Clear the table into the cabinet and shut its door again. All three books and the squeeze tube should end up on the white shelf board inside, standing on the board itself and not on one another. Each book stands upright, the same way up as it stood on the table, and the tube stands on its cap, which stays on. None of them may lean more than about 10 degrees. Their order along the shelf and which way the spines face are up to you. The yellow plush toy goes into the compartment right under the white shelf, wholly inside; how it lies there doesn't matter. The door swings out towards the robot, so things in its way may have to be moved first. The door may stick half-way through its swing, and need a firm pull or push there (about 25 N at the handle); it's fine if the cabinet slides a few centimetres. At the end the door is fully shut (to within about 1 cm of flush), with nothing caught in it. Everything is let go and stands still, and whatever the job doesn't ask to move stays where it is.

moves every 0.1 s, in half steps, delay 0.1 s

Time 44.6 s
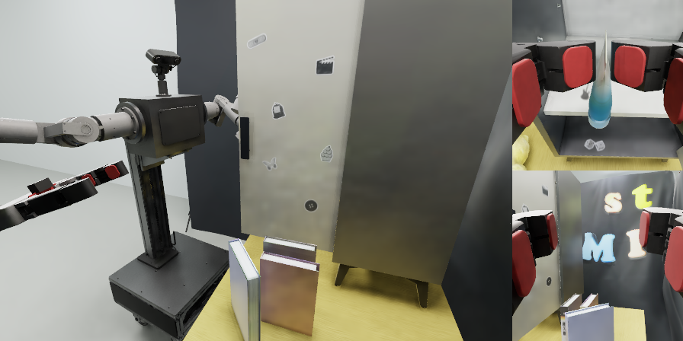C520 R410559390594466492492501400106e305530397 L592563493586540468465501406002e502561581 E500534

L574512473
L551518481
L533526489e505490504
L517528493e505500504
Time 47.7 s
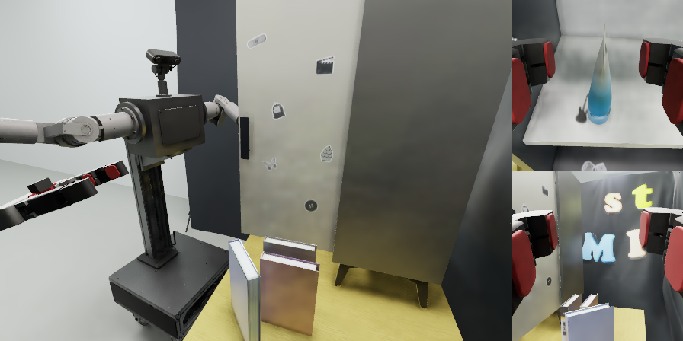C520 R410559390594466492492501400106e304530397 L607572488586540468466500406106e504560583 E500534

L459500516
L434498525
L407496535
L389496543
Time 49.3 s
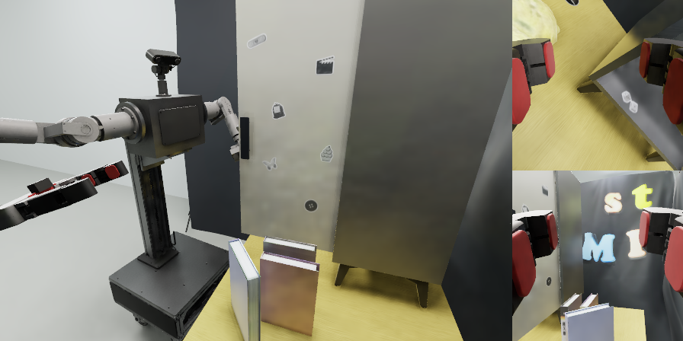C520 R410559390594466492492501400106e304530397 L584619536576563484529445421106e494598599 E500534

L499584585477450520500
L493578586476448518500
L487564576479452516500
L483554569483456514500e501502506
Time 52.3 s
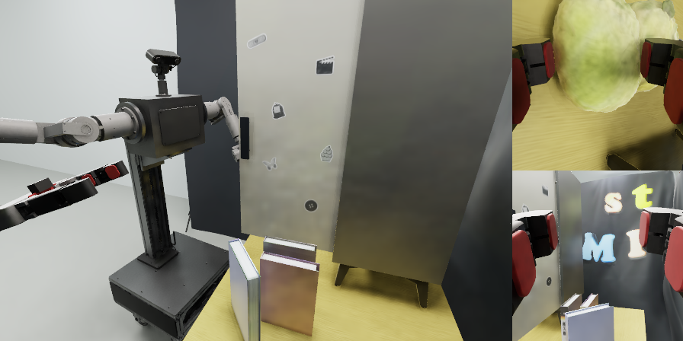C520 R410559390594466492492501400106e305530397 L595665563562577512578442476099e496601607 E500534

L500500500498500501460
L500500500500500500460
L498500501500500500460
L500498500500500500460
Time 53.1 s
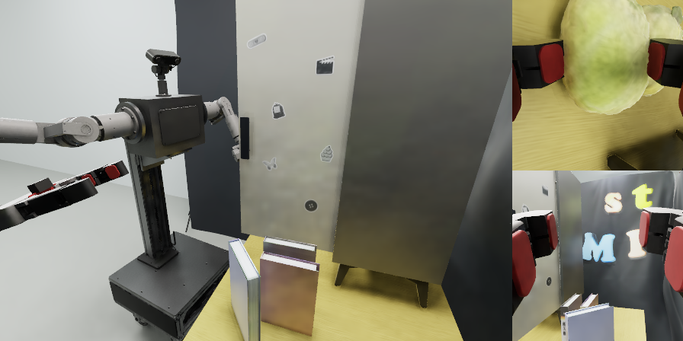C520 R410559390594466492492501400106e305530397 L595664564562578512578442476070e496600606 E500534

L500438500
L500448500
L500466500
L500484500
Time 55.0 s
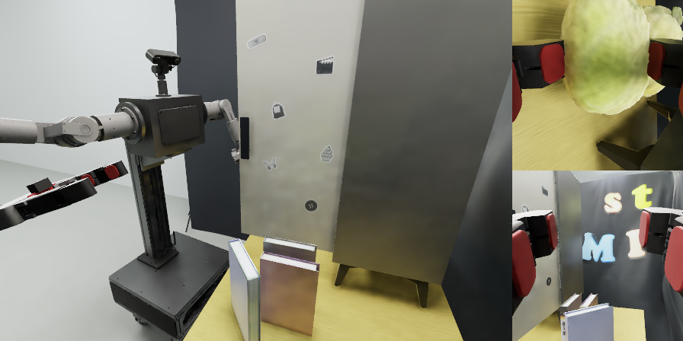C520 R410559390594466492492501400106e304530397 L601657568578561488552425459070e491611640 E500534

L491502533511548474490
L486496533514548476490
L479488528518548479490
L474482528522548481490
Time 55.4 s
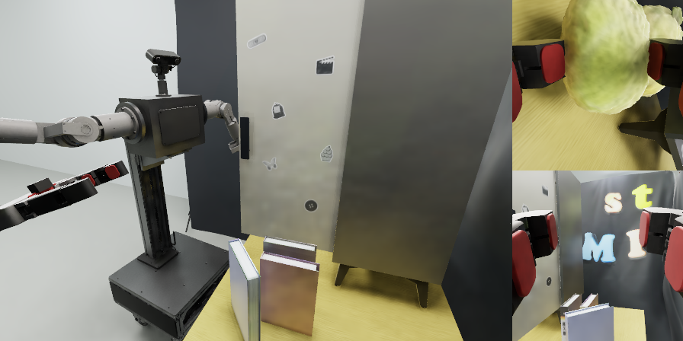C520 R410559390594466492492501400106e305530397 L599656574580548464520422440070e483603676 E500534

L469476522524550482490
L466472517529552482490
L463470507532552484490
L462470501535550485490
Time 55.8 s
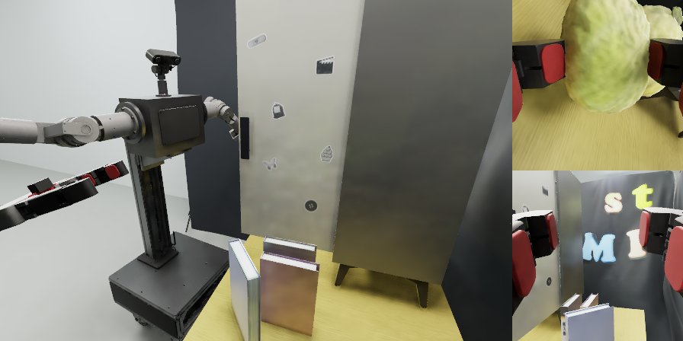C520 R410559390594466493492501400106e305530397 L594651578572546448490432427070e482583695 E500534

L465470483536548483490
L466476466538546482490
L467478440538542477490
L465482416536542474490
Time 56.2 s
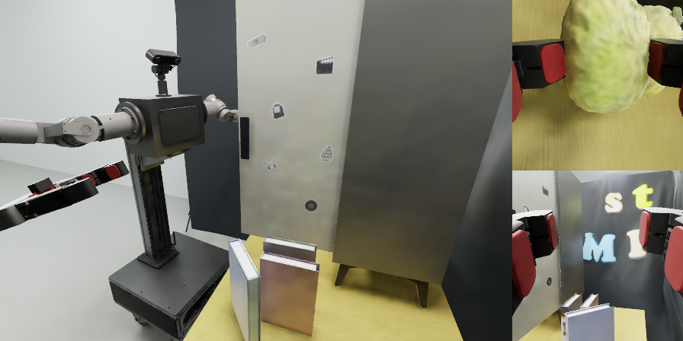C520 R411559390594466493493501400106e305530397 L587644574557553438453459422070e492558698 E500534

L472478395525534470490
L475474359517530468490e546590447
L458480333506522469490e533638432
L455488340495512475490e511660421
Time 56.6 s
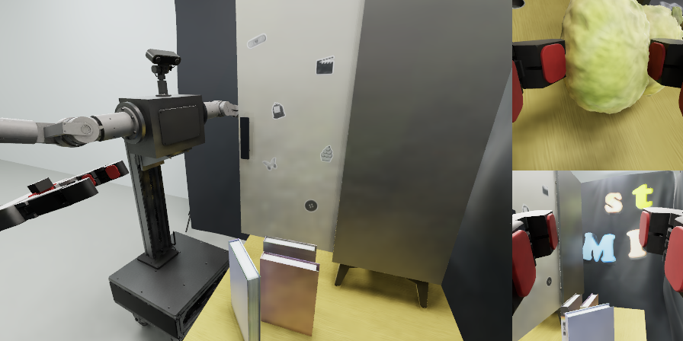C520 R411559390594466493492501400106e305530397 L583642560555554436434481427070e502557691 E500534

L464492376487498484490
L467494399485490490490
L466486409484484491490
L463478413481480495490e420648389
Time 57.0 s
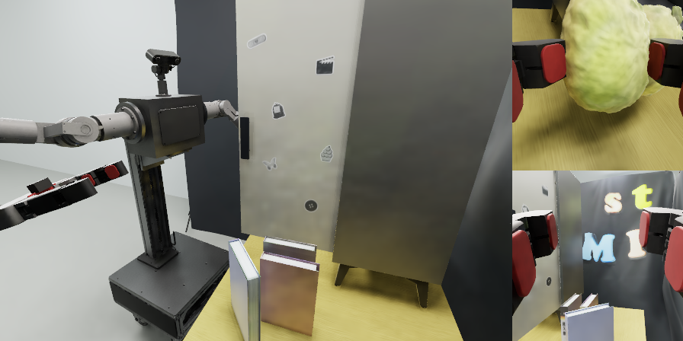C520 R410559390594466492492501400106e304530397 L574639528562540432432485429070e499592671 E500534

L455472418482474496490e395644364
L448466422484470500490
L444452432487468501490
L439446435488466500490e366558318
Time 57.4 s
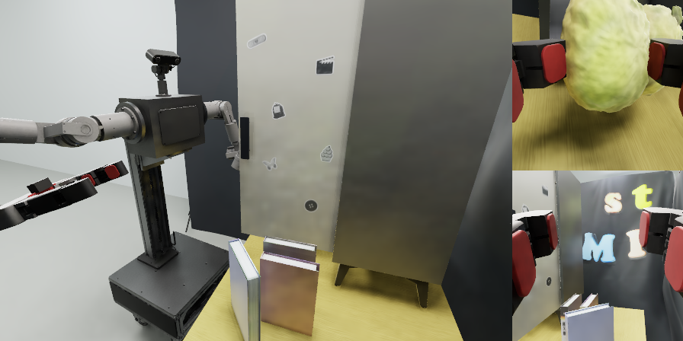C520 R410559390594466492492501400106e304530397 L565635513575533442446478419070e481617643 E500534

L446450452491470500490e364532340
L451460465493474504490
L469470481496482502490
L480480488498490501490
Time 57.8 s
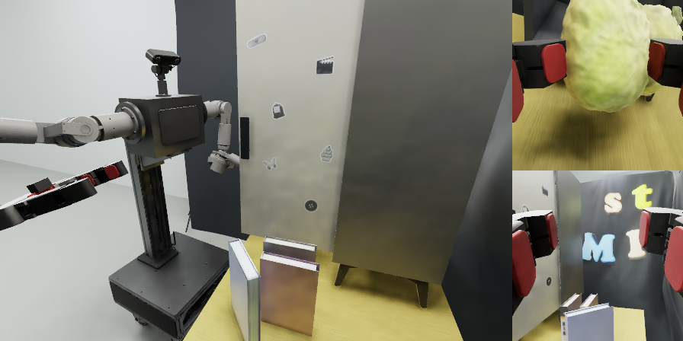C520 R410559390594466492492501400106e304530397 L554626503584531456463473411069e459623614 E500534

L490490494e472498479
L497498499e480500493
hold
hold
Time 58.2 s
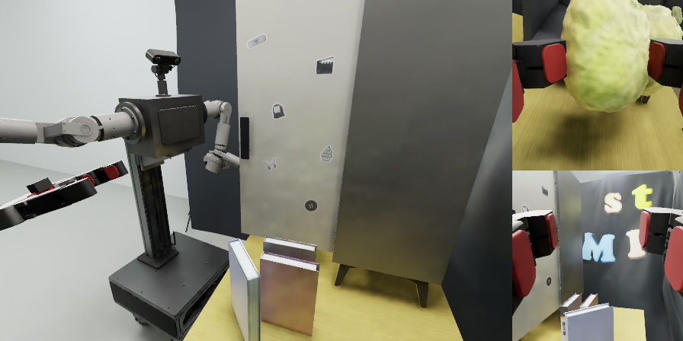C520 R410559390594466492492501400106e304530397 L552624502585530458466472410069e455622609 E500534

hold
hold
L505500497496502502490
L509502495493502504490
L523508492482506510490
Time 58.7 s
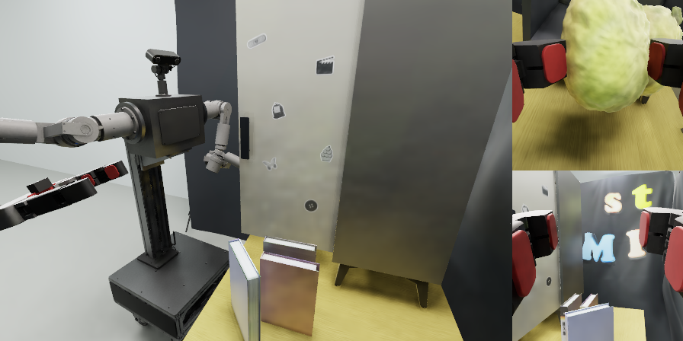C520 R410559390594466492492501400106e304530397 L552625502585531457466470411070e456622610 E500534

L532512487472510515490
L558508477482506510490
L580502463495502503490
L591496457
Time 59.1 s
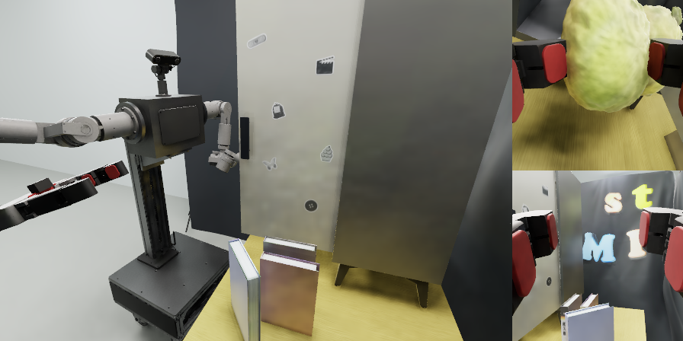C520 R410559390594466492492501400106e305530397 L560627500581531450465457417069e460623616 E500534

L594494455
L594496455
L594496455e587450471
L596494454e590442473
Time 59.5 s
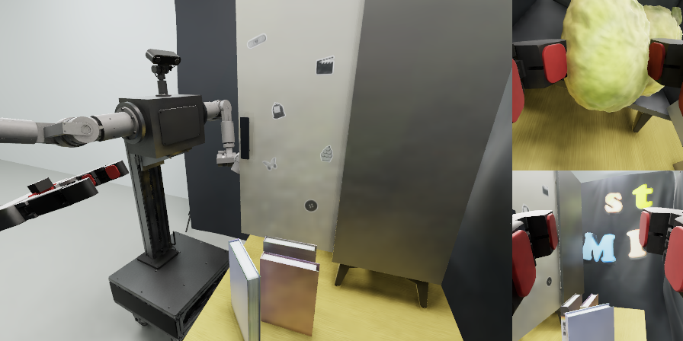C520 R411559390594466493492501400106e305530397 L581627490581531450465456417069e474615608 E500534

L600494457
L589492458
L581492460
L559500470e548446476
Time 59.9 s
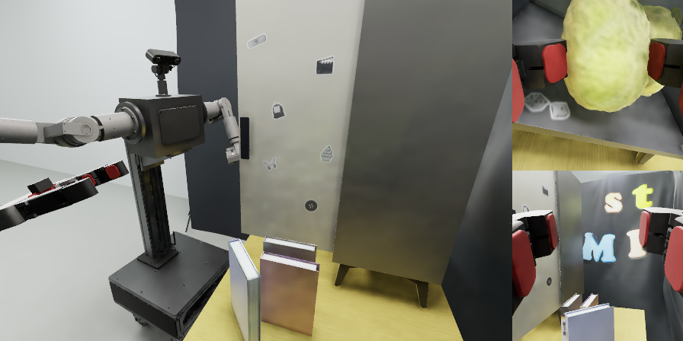C520 R411559390594466493492501400106e305530397 L600627481581531450465457417069e488604601 E500534

L541506480e540456485
L527514487
L520518491
L509512495
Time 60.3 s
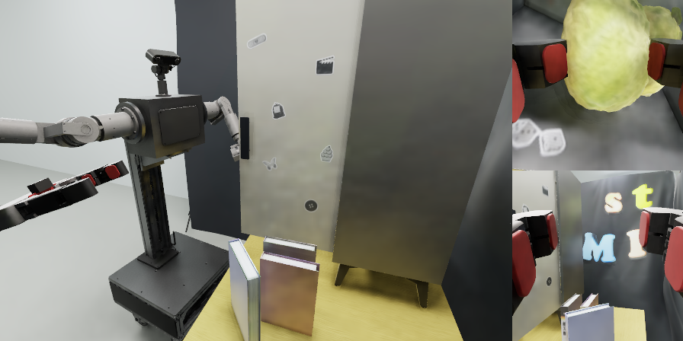C520 R410559390594466493492501400106e305530397 L609628477581530450465457417069e494596597 E500534

L501504497
hold
hold
L501500502500500500540
L499500503500500500540
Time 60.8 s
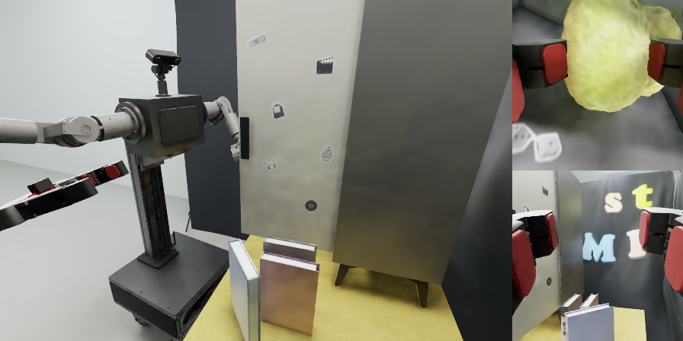C520 R410559390594466493492501400106e305530397 L610628476581529450464457417069e495595596 E500534

L498500501500500500540
L498502501501500502504
L491500505500500500513e511498512
L487500509e510504518
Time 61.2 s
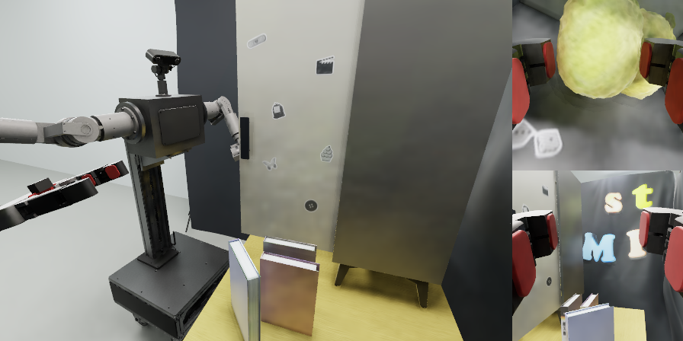C520 R410559390594466493492501400106e305530397 L609629477581530450465456417106e494596597 E500534

L467500523
L448500533
L424506549
L412506560
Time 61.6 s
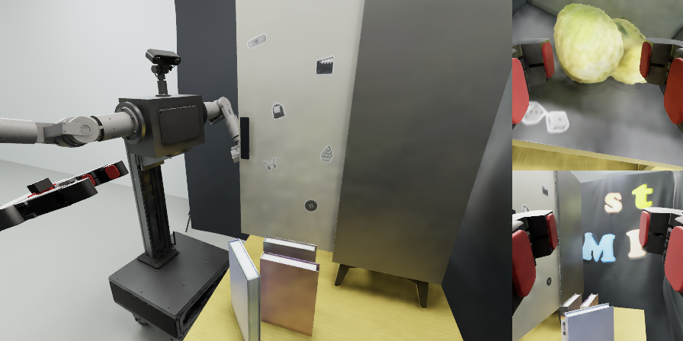C520 R410559390594466492492501400106e304530397 L601628482581529449465456418106e493601604 E500534

L401506566
L396508569e430566555
L416510580510504497500e432560563
L438516594518506492500
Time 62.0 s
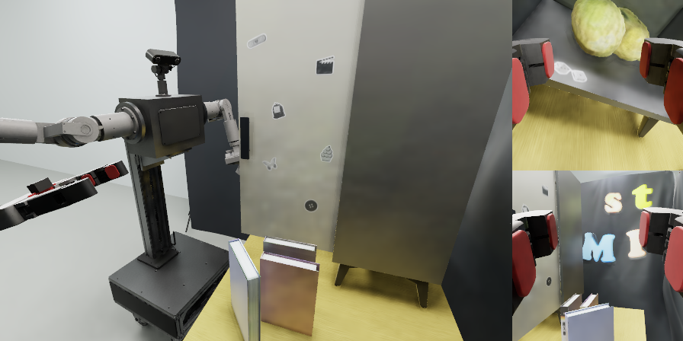C520 R410559390594466492492501400106e304530397 L580629494581530449464457417106e484613617 E500534

L474516594527506487500
L499518590532508484500
L505514568527510487500e491508558
L509508554522508490500e479510541
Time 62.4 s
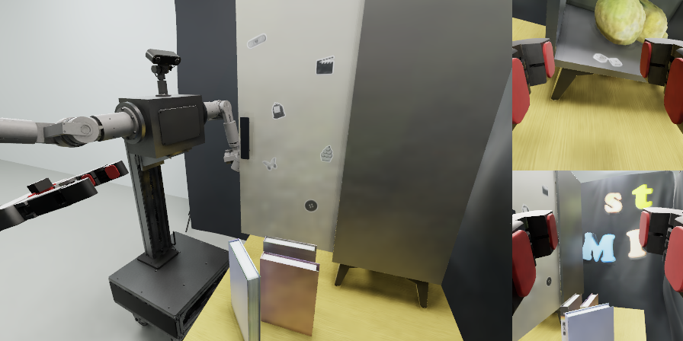C520 R410559390594466492492501400106e304530397 L576632511581532451457475413106e482617630 E500534

L505508534515504494500
L503506521510502497500
L500502509
Le487506501
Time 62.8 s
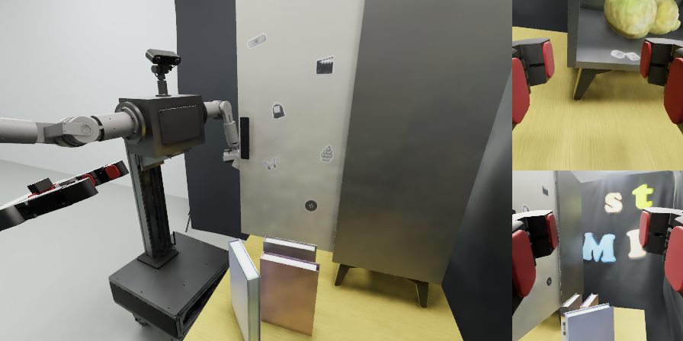C520 R411559390594466493492501400106e305530397 L577633519581533452453488413106e479619637 E500534

Le486506499
hold
hold
hold
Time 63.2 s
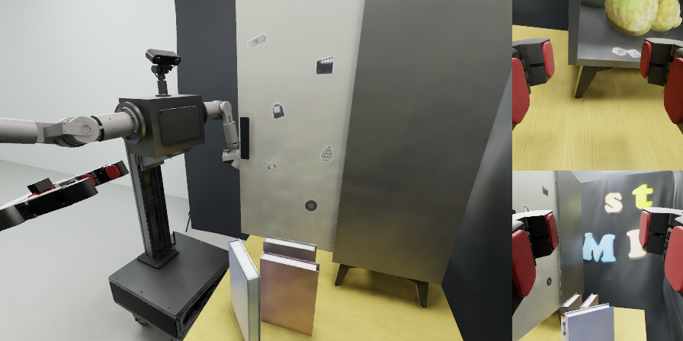C520 R411559390594466493492501400106e305530397 L577634519581534452453488413106e478619636 E500534

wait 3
R503506501e502504499
R511522503500502504500e506510494
R517548506502504508500e512518489
R521572509504504511500e514532483
R521590514506506515500e514540483
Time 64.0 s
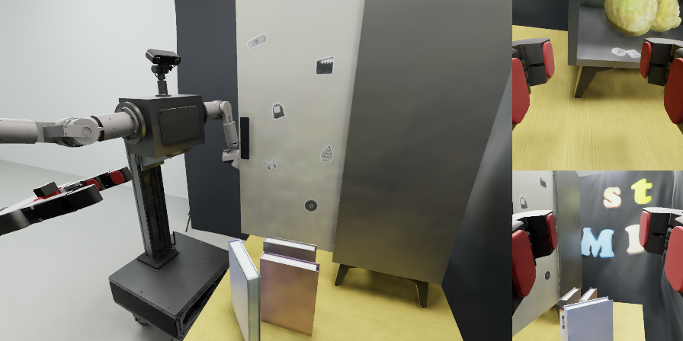C520 R412563391594468491491500400106e306531396 L577634519581534452453488413106e478619636 E500534

R516606516508510518500e509546488
R510616518509512520500e502552492
R500620516508514523500e495554498
R488622516506516524500e488552507
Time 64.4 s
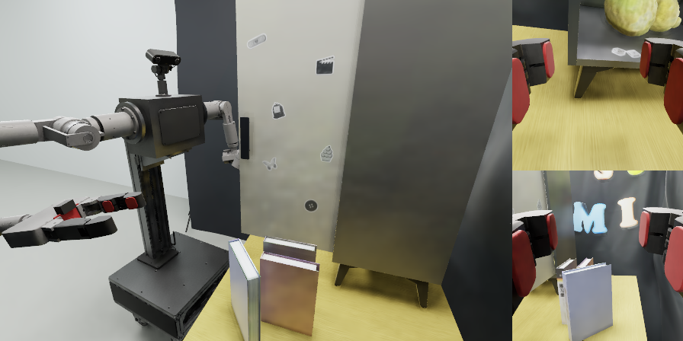C520 R416584394597480484484503401106e308541393 L577634519581534452453488413106e478619636 E500534

R478618514505518525500e480550513
R470610512505518525500e472542520
R462600510505516525500e470530524
R461584508504514523500e473522522
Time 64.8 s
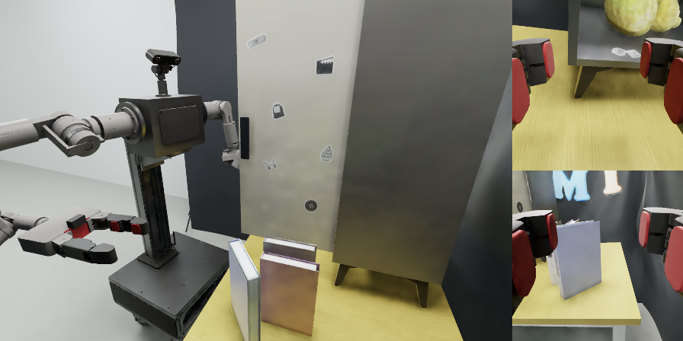C520 R411610397596500470470503404106e304551396 L577634519581534452453488413106e478619636 E500534

R468560504502512517500e478516519
R479536503502508508500e486510512
R491514500e494506506
hold
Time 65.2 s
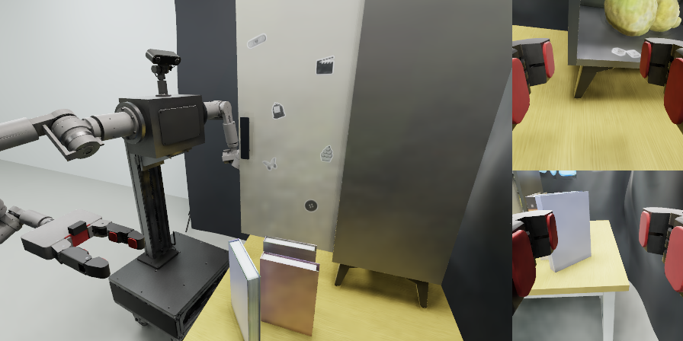C520 R406621398593510464464501407106e300554399 L577634519581534452453488413106e478619637 E500534

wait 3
B502504505
B503509511
B505513516
B506517518
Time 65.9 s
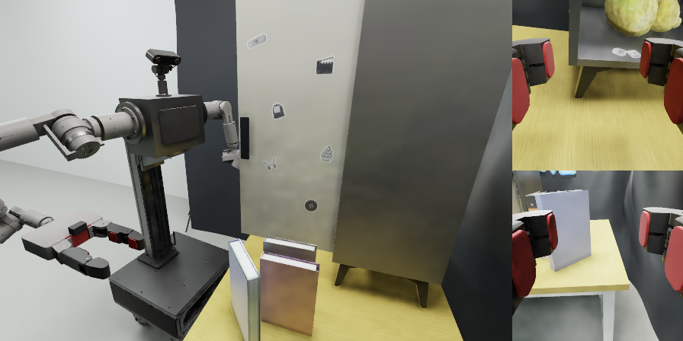C520 R407621398593510464464501407106e301555399 L577634521581534452453488413106e478619638 E500534

B507519520
B507520521
B508520521
B508520521
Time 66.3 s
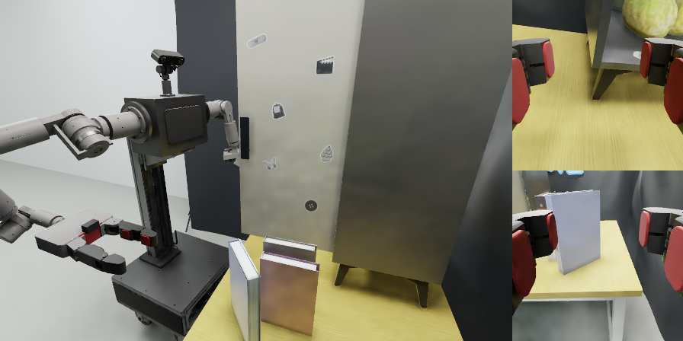C520 R414621402594510467467501406106e308555400 L581633529582534454455488411106e479619643 E500534

B508520521
B508520521
B507520522
B507520522
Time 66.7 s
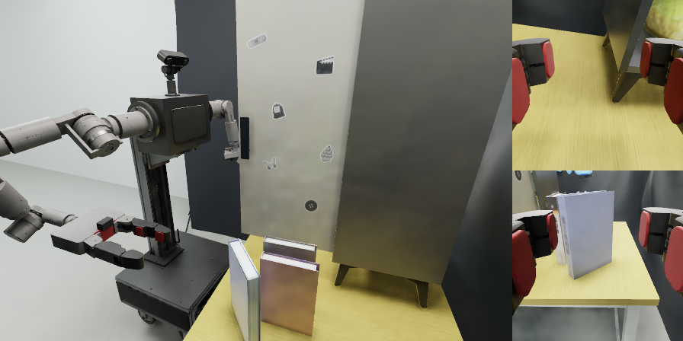C520 R425621407595510471471501404106e319555401 L587633541584534458459488409106e479619651 E500534

B507520522
B507520522
B508520521
B508520521
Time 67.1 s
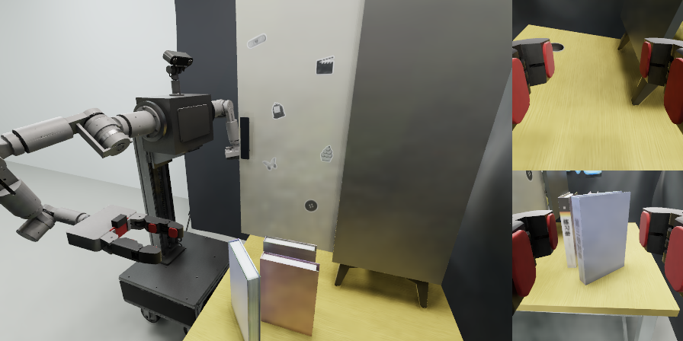C520 R434621413596510474474501403106e329555402 L591633553586534461463488408106e479619658 E500534

B508520521
B508520522
B507520522
B507520522
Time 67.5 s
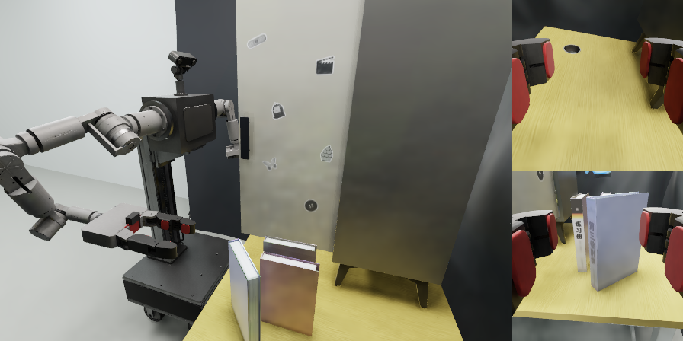C520 R443621418597510478478501403106e338555404 L595633564587534464466488407106e479619665 E500534

B507519522
B508519521
B508519521
B506515516
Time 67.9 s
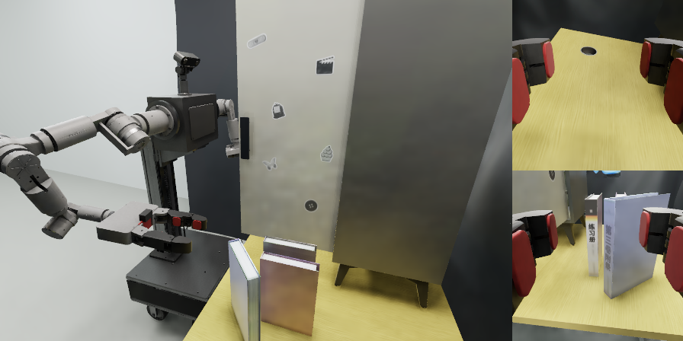C520 R451621424598510481481501402106e347555406 L597633574588534467469488406106e479619671 E500534

B505510511
B503506507
hold
hold
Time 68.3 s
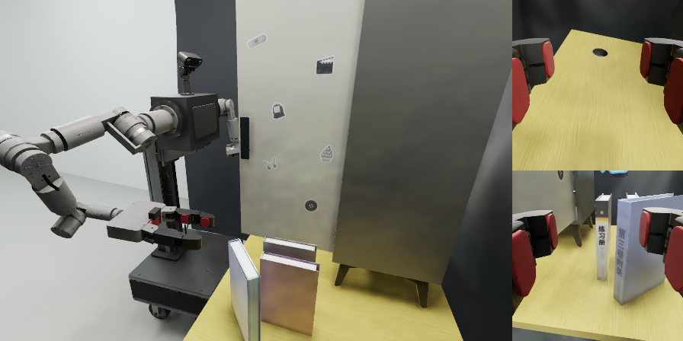C520 R458621428598510484484501401106e353555407 L600634582589534469472488405106e478619676 E500534

hold
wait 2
R501506498499504502500
R502508493499508502500
R507518483500520500500
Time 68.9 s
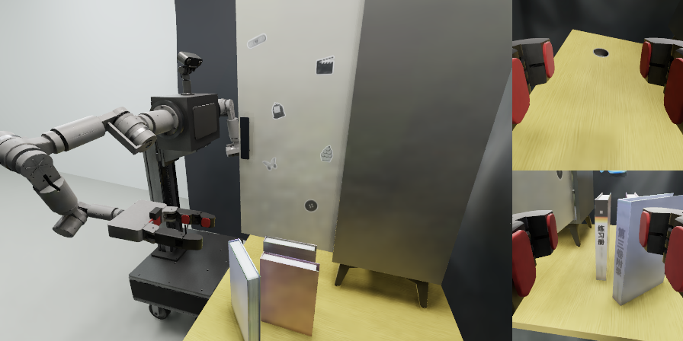C520 R458622428598510482482500402106e353557409 L600634583589534469472488405106e478619677 E500534

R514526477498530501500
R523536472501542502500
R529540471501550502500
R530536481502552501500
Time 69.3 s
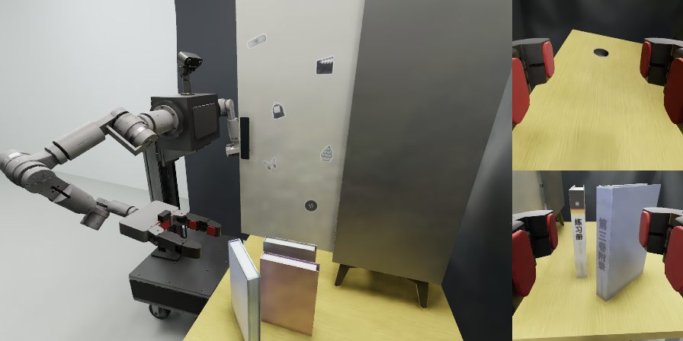C520 R461628423590511459458498409106e346573419 L600633583589534470472488405106e478619677 E500534

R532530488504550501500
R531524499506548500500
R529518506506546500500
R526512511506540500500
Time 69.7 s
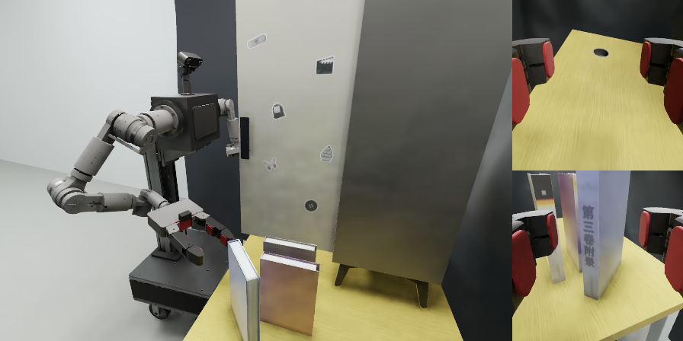C520 R467633421573513433432499426106e345601443 L600633583589534469472488405106e478619677 E500534

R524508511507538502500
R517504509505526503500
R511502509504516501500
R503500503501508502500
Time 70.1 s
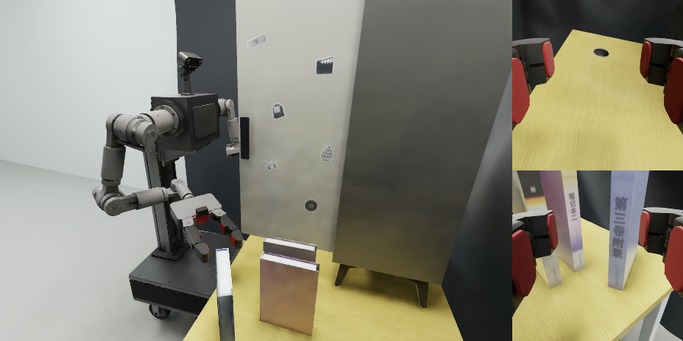C520 R472635423554517417416501446106e362618469 L600633583589534470472488405106e478619677 E500534

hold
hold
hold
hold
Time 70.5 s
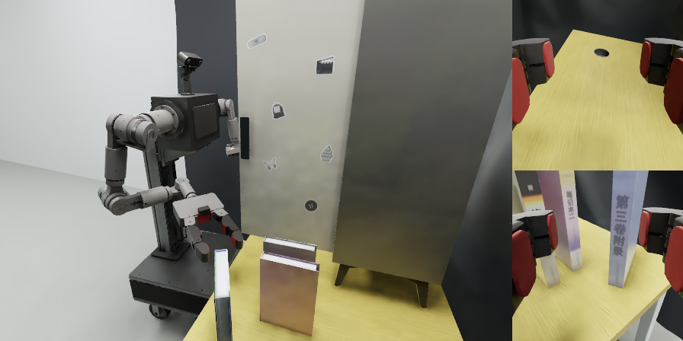C520 R473635424551518416414500449106e365620472 L600633583589534470472488405106e478619677 E500534

R497500490500502500500
R495502483500504500500
R495502468498514501500
R495500456498522501500
R509498441501522498500
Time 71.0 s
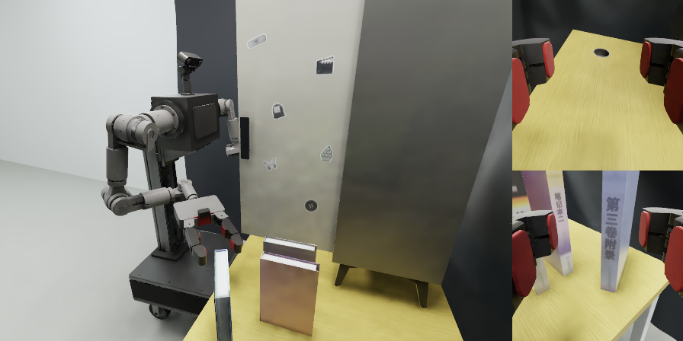C520 R471635419546517413412499453106e367620472 L600633583589534470472488405106e478619677 E500534

R525498430501518498500
R522498418502510499500
R515498412
R511500419
